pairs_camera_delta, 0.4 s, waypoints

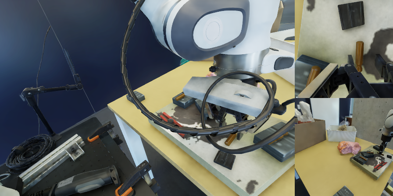R 218 88 375, 22 84 49, -64 -26 73, 40. Camera 377, -22 -84 -49

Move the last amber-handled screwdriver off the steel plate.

position x=+9 y=+10 z=+6 rotation rx=-0.1 ry=-0.2 rz=-0.6 grip=+1
